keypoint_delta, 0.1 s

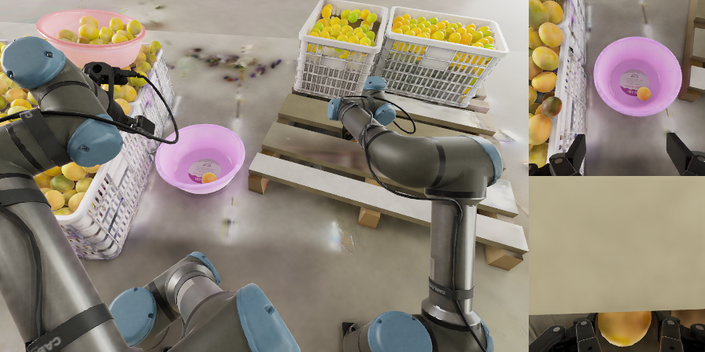R 424 853 867, 4 100 -3, 94 -5 -34, 55. L -324 477 515, 3 87 49, 100 0 -6, 88. Camera 911, 2 78 63, 100 -2 0

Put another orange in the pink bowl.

R501467500537498488463502515
